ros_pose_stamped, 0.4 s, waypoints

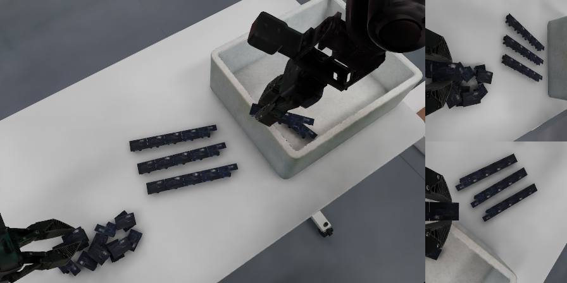R 464 -249 167, 32 27 -91, 65 -76 0, 26. L 476 180 61, -2 -73 -68, -100 2 0, 26. Camera 172 55 834, 38 -25 -89, -55 -84 0
right_pose: {position: {x: 0.4638, y: -0.2489, z: 0.1671}, orientation: {x: -0.916, y: -0.336, z: -0.204, w: 0.074}}
right_gripper: {position: 0.0261}
left_pose: {position: {x: 0.4756, y: 0.1799, z: 0.0607}, orientation: {x: 0.643, y: -0.655, z: 0.277, w: 0.285}}
left_gripper: {position: 0.0262}

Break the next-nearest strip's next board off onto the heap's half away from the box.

right_pose: {position: {x: 0.4828, y: -0.3125, z: 0.1635}, orientation: {x: -0.946, y: -0.242, z: -0.209, w: 0.054}}
right_gripper: {position: 0.0000}
left_pose: {position: {x: 0.4792, y: 0.1894, z: 0.0405}, orientation: {x: 0.649, y: -0.649, z: 0.280, w: 0.282}}
left_gripper: {position: 0.0000}
